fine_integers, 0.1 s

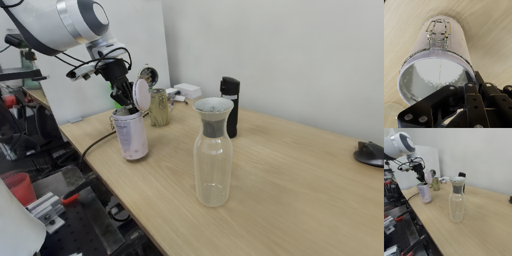R 380 193 157, 15 -18 -97, 75 66 0, 5. Camera 122 -401 396, 58 67 -46, 74 -67 -6
38007,19341,15722,12003,26686,-1465,514

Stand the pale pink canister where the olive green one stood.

37647,19146,16654,11887,26645,-1487,12
